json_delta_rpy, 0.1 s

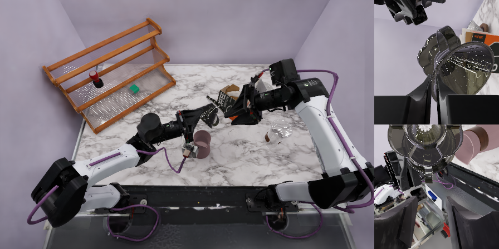R 233 -114 287, 16 77 -61, -16 -59 -79, 45. L 263 -12 263, 28 -96 4, -13 -8 -99, 5. Camera -112 44 852, 49 -1 -87, -1 -100 0

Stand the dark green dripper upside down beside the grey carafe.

{"right": {"position": {"x": 0.4, "y": 1.6, "z": -0.9}}, "left": {"grip": 0.00}}
